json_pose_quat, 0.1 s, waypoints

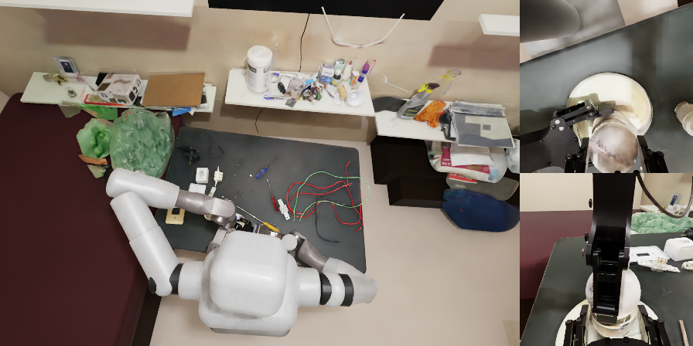R 217 91 51, 22 95 -20, 97 -22 0, 59. L 214 100 92, -1 0 -100, 34 94 0, 57. Camera 25 -13 1238, 36 1 -93, 6 -100 2
{"right": {"position": [0.217, 0.091, 0.051], "rotation": [0.393, -0.606, -0.484, -0.494], "gripper": 0.059}, "left": {"position": [0.214, 0.100, 0.092], "rotation": [0.005, -0.175, -0.985, -0.001], "gripper": 0.057}}

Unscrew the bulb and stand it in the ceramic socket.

{"right": {"position": [0.218, 0.089, 0.047], "rotation": [0.390, -0.611, -0.484, -0.491], "gripper": 0.017}, "left": {"position": [0.215, 0.098, 0.120], "rotation": [0.001, -0.175, -0.984, 0.003], "gripper": 0.046}}
